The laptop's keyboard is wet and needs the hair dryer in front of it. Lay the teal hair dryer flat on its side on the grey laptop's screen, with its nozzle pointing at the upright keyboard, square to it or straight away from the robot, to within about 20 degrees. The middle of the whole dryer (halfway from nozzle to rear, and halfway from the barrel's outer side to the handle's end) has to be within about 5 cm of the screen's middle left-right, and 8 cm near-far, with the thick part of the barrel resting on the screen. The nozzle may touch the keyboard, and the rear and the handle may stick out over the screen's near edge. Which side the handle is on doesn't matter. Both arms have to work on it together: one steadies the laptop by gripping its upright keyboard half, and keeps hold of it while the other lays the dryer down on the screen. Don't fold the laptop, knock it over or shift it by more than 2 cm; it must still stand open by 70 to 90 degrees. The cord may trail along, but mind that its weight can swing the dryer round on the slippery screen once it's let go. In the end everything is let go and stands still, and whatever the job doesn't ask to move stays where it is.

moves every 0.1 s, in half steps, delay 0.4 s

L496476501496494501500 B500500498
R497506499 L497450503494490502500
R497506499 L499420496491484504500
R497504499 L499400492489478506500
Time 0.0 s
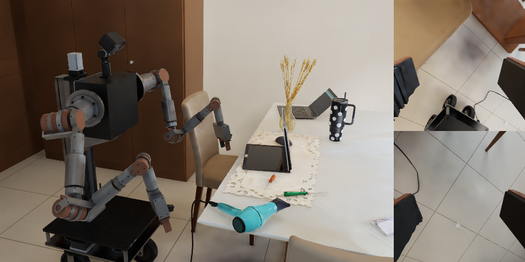C520 R468725593528596492530483406072e388701583 L544729806522597494533487407072e470708801 E500541

L503400480489478504500
L508400469487478505500
L509406456487478505500
L514406446489478504500
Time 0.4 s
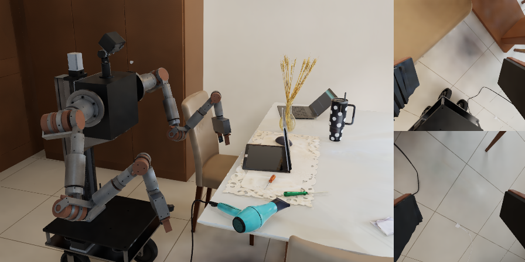C520 R468725593528596492530483406072e388701583 L542718805518598491542484411072e478702796 E500541

L512410440488478507500
L512412440487478505500
L512412440487478505500
L512412442487480505500
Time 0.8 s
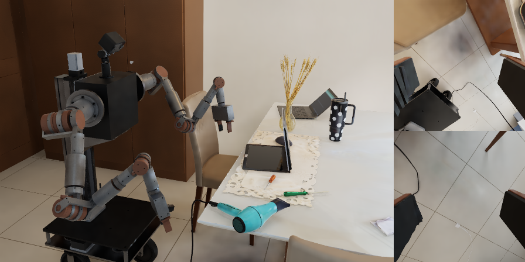C520 R468725593528596492530483406072e388701583 L543697799515598487559480422072e489685784 E500541

L518414444488480507500
L509448467493490503500
R498496501 L510446469493490503500
L502458476494490502500
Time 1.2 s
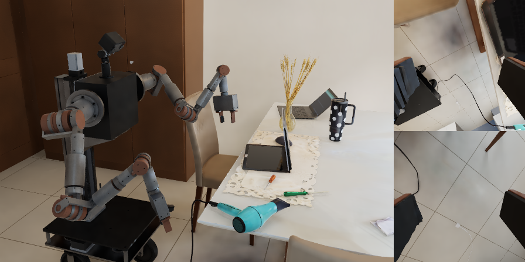C520 R468725593528596492530483406072e388701583 L544682787513597482571478433072e492666771 E500541

R498504501 L506446470494488502500
R498510501 L502458476496490501500
R500514500 L503444469494490502500
R498518501 L507422450489480506500
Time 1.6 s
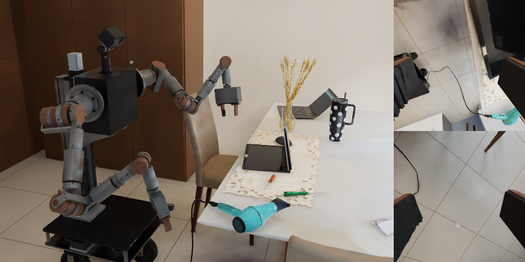C520 R468724593528596491530483406072e384696584 L547667777511596476580477444072e492652768 E500541

R496518501 L509408445489480506500
R496518501 L507426457491484505500
R497518499 L507440467493488503500
R499522498 L504468483496494501500
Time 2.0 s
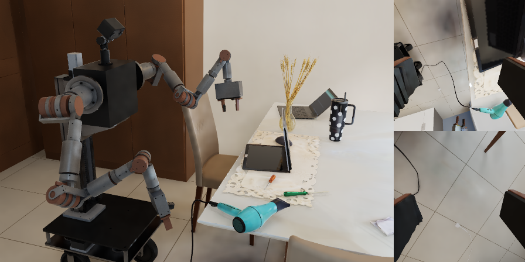C520 R469723593528596492530483406072e381688587 L547657770511596473586478454072e492644769 E500541

R500522500 L503490497
R498516501 L503496501
R500512500 L503496501
R502508499
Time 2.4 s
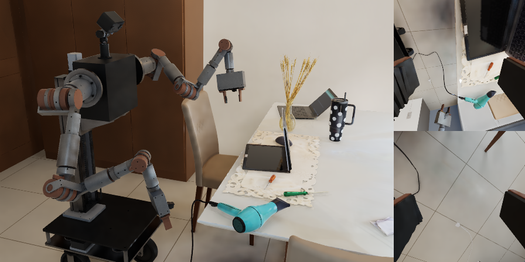C520 R468723593528596492530483406072e378683588 L549644761510594469591479465072e493633768 E500541

R500504500 L503496501
hold
hold
R501494497500492500500
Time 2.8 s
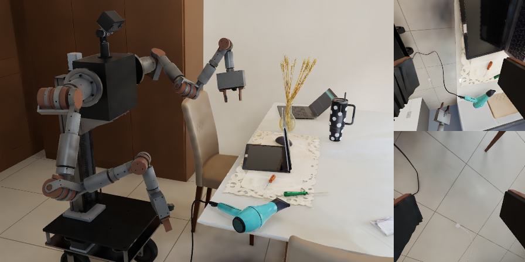C520 R468725593528596491530483406072e377683589 L548643761510594469591479465072e494632768 E500541

R499488496500482500500
R497482493500474500500
R496478491500466500500
R498474488500464500500
R498474488500466500500
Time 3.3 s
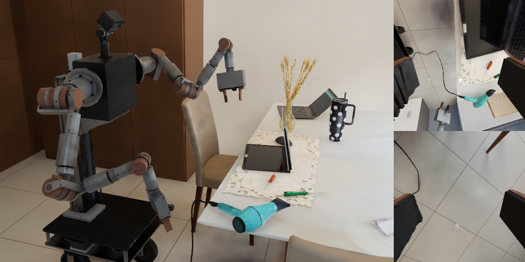C520 R468725594528596493532483407072e376683589 L549643760510594469591479465072e494632768 E500541

R498474488498466501500
R496474489500466500500
R496474491500466500500
R496476489500466500500
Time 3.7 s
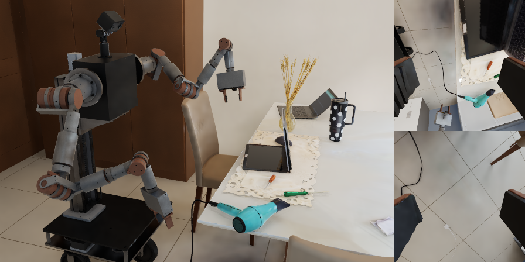C520 R467720592529596501557484420072e375677581 L549643760510594469591478465072e494632768 E500541

R495476491500466500500
R495474491500466500500
R494474489499464498500
R494474489499464498500
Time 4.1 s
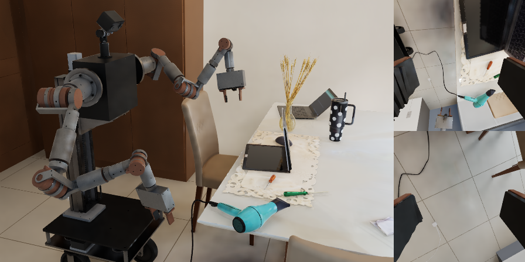C520 R466716590528596507575483436072e374672574 L549643760510594469591478465072e494632768 E500541

R491470488499466503500
R489462487498466507500
R489460487498466507500
R489460487498466505500
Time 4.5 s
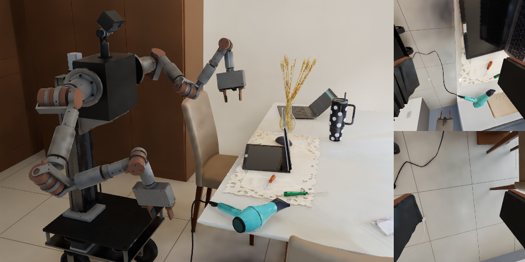C520 R465711589525596515590483459072e374666568 L549643760510594469591478465072e494632768 E500541

R485460489498466505500
R485460489498466507500
R485460489498466507500
R483460489498466505500
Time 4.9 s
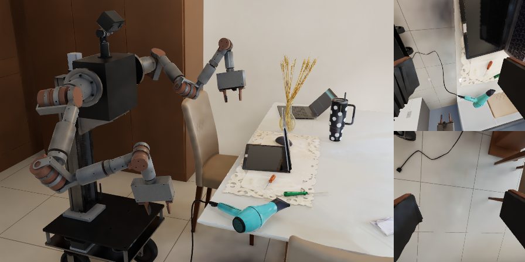C520 R462703586516597520598486488072e379658563 L549643760510594469591478465072e494632768 E500541

R485460489498466505500
R485460489498466507500
R486460490498466505500
R486460490498466505500
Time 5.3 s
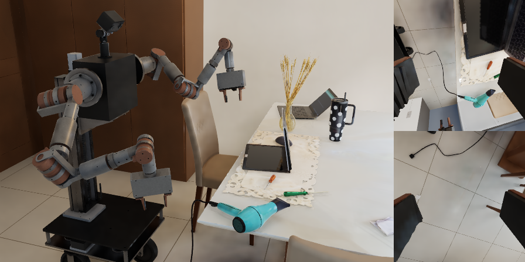C520 R458695584505597522598491515072e383651559 L549643760510594469591478465072e494632768 E500541

R488468492498474505500
R492474495499480503500
R495486498501490502500e502480493
R499496498e498486494
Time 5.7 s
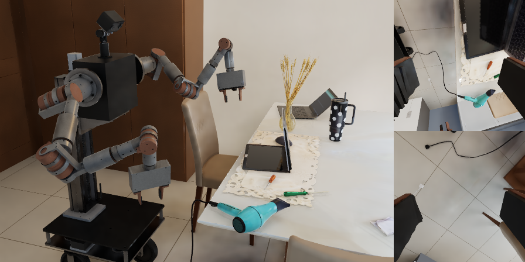C520 R454687582494598520591497542072e388645557 L549643760510594469591478465072e494632768 E500541

hold
hold
hold
B505501502
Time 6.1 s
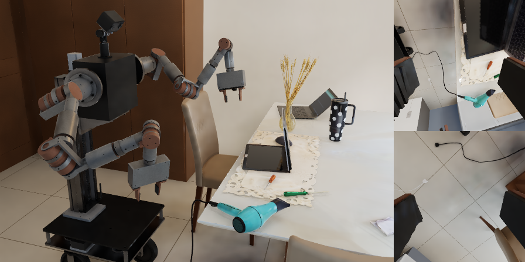C520 R452683581490598519585499552072e390642556 L549643760510594469591478465072e494632768 E500541

B509503503
B514504504
B518505505
B519505505
B519505506
B519506507
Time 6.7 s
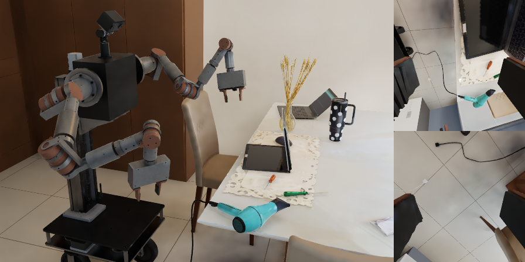C520 R453683581489598519585499552072e391641556 L549643760510594469591478465072e494632767 E500541

B519506507
B519506507
B519506507
B519506507
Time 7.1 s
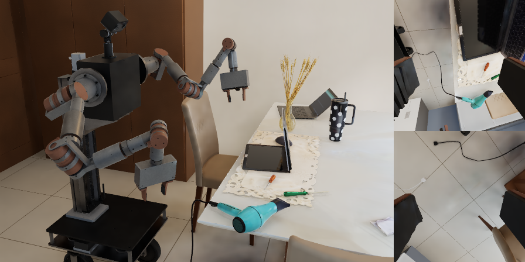C520 R459683581489598518585499553072e397641555 L554643761511594469592478466072e499632768 E500541

B519506506
B519505506
B519505506
B519505507
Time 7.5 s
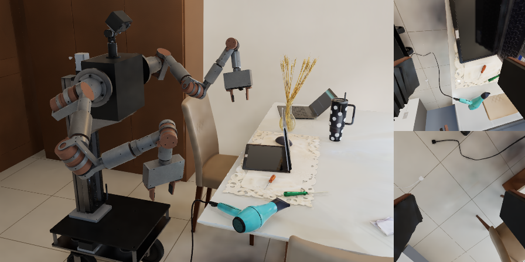C520 R466683581489598518584499554072e404641555 L559643763511594469592478467072e503632769 E500541

B519506507
B519506507
B519506507
B519506507
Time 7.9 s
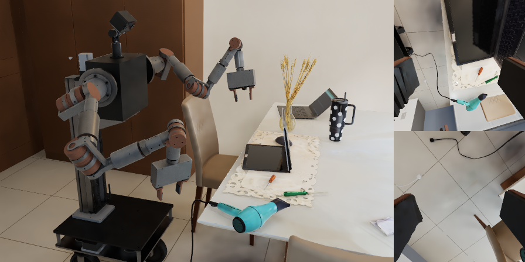C520 R472683582489598518583499555072e411641555 L563643764511594469592478468072e507632770 E500541

B519506506
B519505506
B519505507
B519505506
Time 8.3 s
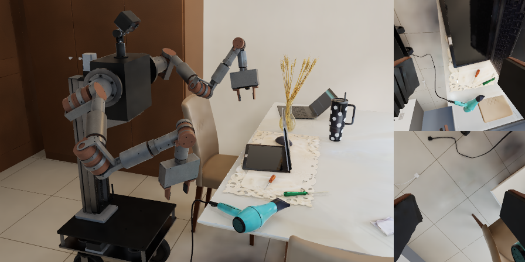C520 R479683583489598518583499556072e418641555 L567643766512594469593478470072e512632771 E500541

B519506506
B519506507
B519506507
B519506507
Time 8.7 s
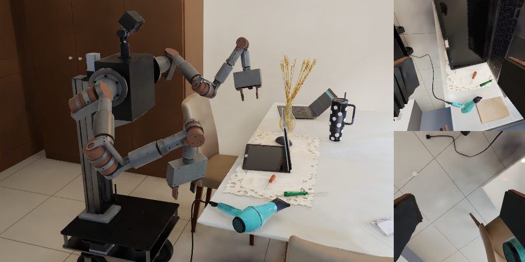C520 R486683583488598518582499557072e425641555 L572643768512594469593478471072e517632772 E500541

B519506507
B520506507
B520505506
B520505506
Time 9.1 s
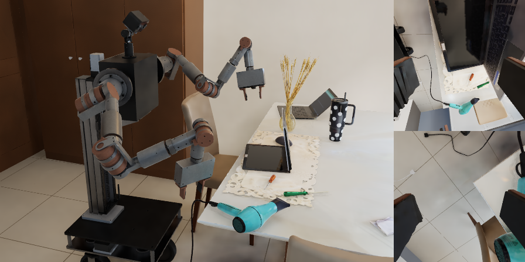C520 R494683584488598518581499558072e433641555 L577643770512594469594478472072e522632774 E500541

B519505507
B519506507
B519506506
B519506507
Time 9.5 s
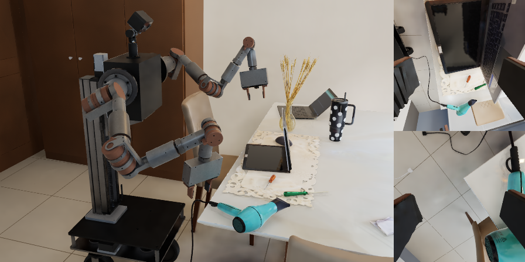C520 R500683585488598518581499559072e440641555 L581643772513594469594478473072e526632775 E500541

B519506507
B519505506
B519505507
B519505507
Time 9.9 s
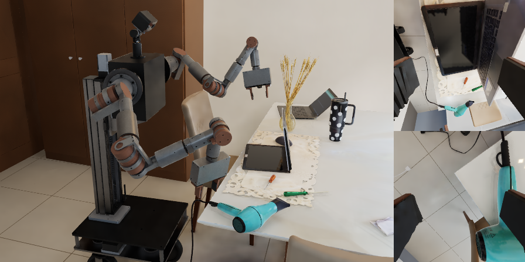C520 R508683586488598517580499560072e448641556 L587643774513594470594478474072e531632776 E500541

B519506506
B519506507
B519506507
B519506507
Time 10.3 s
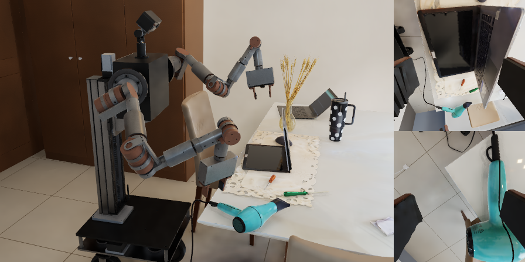C520 R514683587488598517579499561072e455641556 L591643776514594470594478475072e536632778 E500541

B520505507
B520505506
B520505506
B519505507
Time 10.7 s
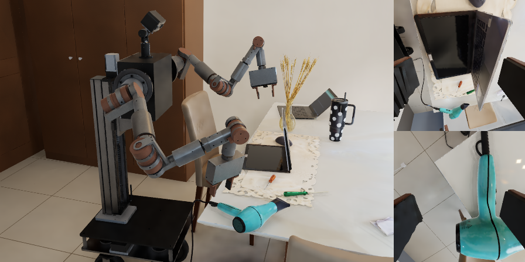C520 R521683589487598517578499562072e462641557 L596643778514594470595478477072e540632779 E500541

B519506506
B519506506
B519506507
B519506507
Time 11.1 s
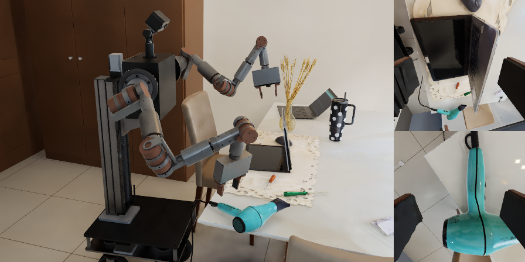C520 R528683590487598517578499563072e470641557 L600643780514594470595478478072e545632780 E500541

B519505507
B515504505
B510503503
B505502501
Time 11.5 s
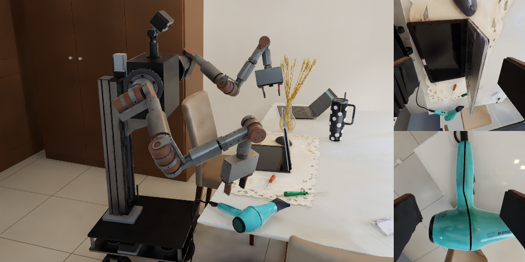C520 R535683591487598517577499564072e477641558 L605643783515594470595478479072e549632782 E500541

hold
hold
hold
R500510498 L505506493500500500482
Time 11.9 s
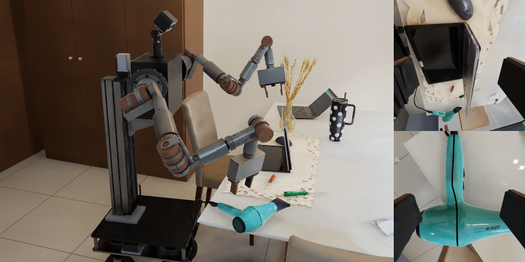C520 R540683592487598517576499565072e482641558 L608643785515594470596478480072e552632783 E500541

R499522494 L511512485500500500482
R496526493498498500500 L513514483500500500494
R494526493 L511514483
R497514496 L506510491e508516517
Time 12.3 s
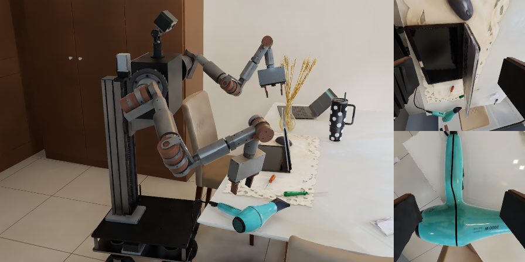C520 R541683592487598517576499565072e483641558 L608643785515594470596478480072e553632783 E500541

R497514496 L506510491e510518520
R497522496 L512514487502500502500
R495524497 L513516485
R495524497 L513516483
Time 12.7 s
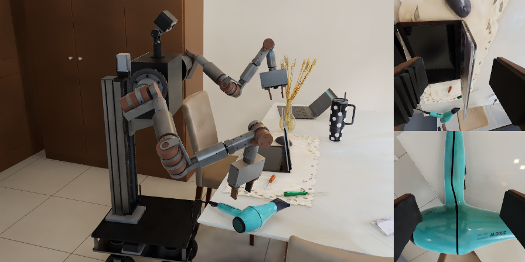C520 R540688591487598516576499565072e481642558 L611646781515594470596478480056e552635784 E500541

R495526497500498500500 L511516483e508518521
R495526497 L511516483e512522526
R495524497 L512518487
R498514498 L507510492
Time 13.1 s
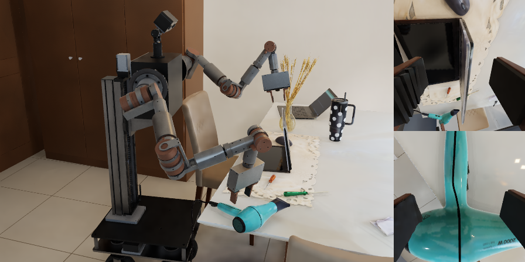C520 R540693591487598516576499565072e479644558 L614649778515594471596479481056e553638787 E500541

R496512501 L505510493500500502500
R496518503 L504516491e510518527
R496520503 L503516493e513524532
R496516503 L505516497
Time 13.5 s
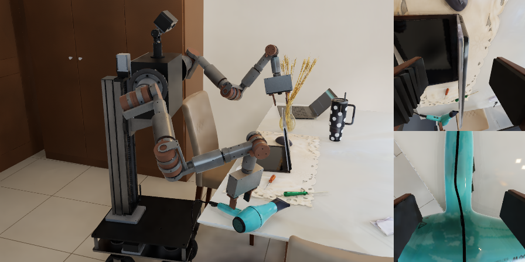C520 R539698590487598516575499566072e477645558 L616653775515594471596479480056e554641790 E500541

R496514503 L505514495
R498514500 L503512495
R498512500 L503510495e510514527
R498510502 L501508496e513516534
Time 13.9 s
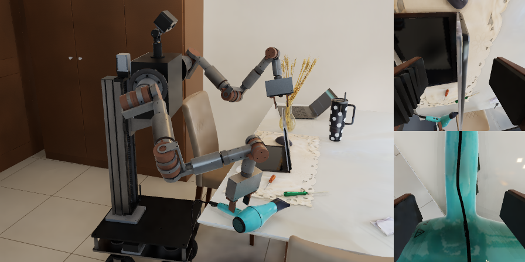C520 R539701590487598516575499566072e476646558 L617656773514595471596480480056e555644793 E500541

R498510502 L502510498
R498508500 L504508497
R498506500 L502506498
R498506502 L502506498e512510526
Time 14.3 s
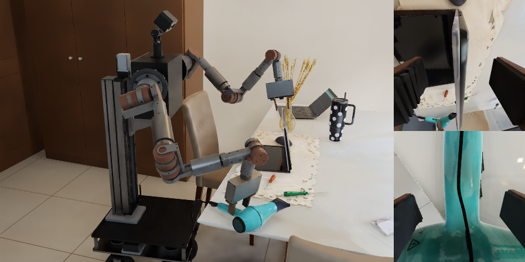C520 R538704590487598516575499566072e475647558 L618659772514595471596480480056e556646796 E500541

R498506502 L502504498e515512534
R498506500 L500506500
R498506500 L500504500
R498504500 L502504500
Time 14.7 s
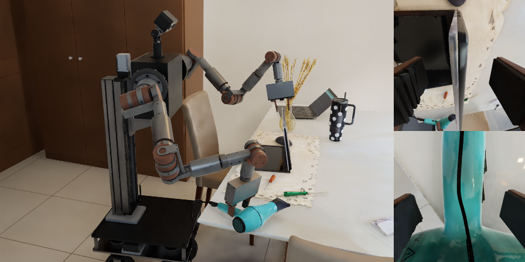C520 R538706590487598516576499566072e474648559 L618660771514595470596480480055e556648798 E500541

R500504500 L502504498e512506526
R500504502 Le515506532
R498504502 L501504504
L500504500
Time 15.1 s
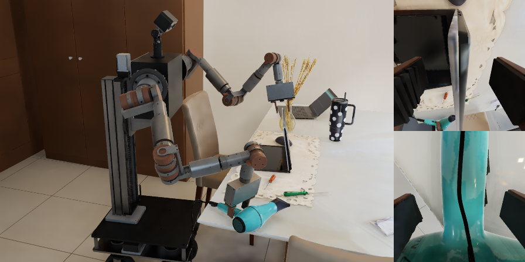C520 R538708591487598516576499566072e474649559 L618662771514595471596480480055e558650802 E500541

R500502500 L502502498
R500504500 L502502498e512502526
R498504500 L500504500e513504532
R498504500 L501506504
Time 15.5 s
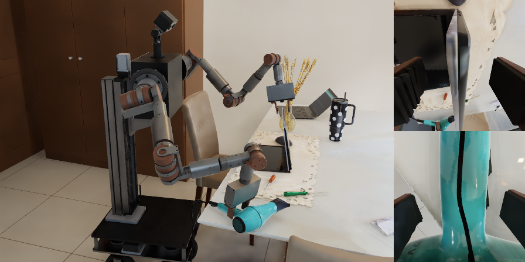C520 R538709591487598516576499566072e474649559 L618663771514595471596480480055e560651806 E500541

R500504500 L502502500
R500502500 L500500498
L500500500e508500517
Le508500517
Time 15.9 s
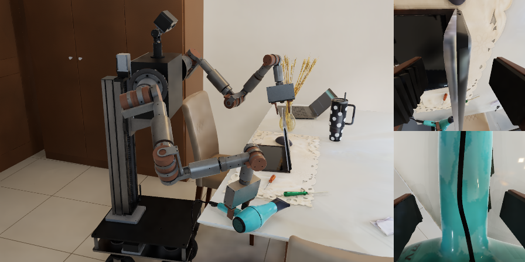C520 R537709591487598516576499566072e474649559 L619663770514595471596480480055e561652810 E500541

hold
hold
hold
hold
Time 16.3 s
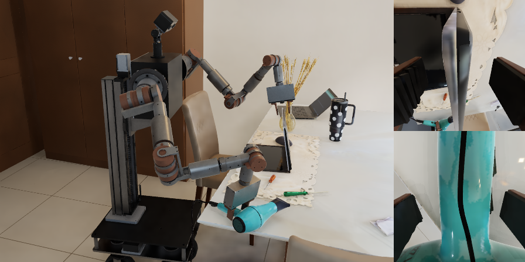C520 R537710591487598516576499566072e473650559 L619664770514595471596480480055e562652811 E500541

hold
hold
hold
R500498500500500500460 L500500500500500500460
